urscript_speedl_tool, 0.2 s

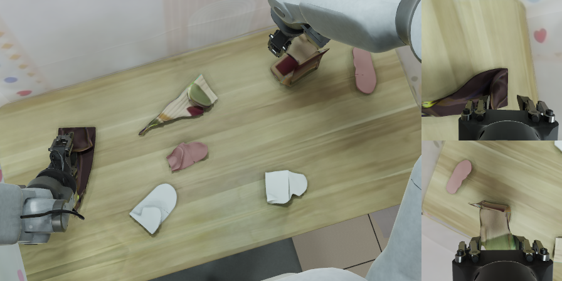R 164 1017 433, 10 98 15, -71 18 -69, 57. L -310 1155 245, -2 79 61, -3 -61 79, 51. Camera 1210, 0 98 21, 100 0 0

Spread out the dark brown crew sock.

speedl(in_tool([0.114, -0.063, -0.242, -0.06, 0.07, -0.37]), a=5) # right
rq_move(207) # right
speedl(in_tool([0.000, 0.000, 0.000, 0.00, 0.00, 0.00]), a=5) # left
rq_move(114) # left
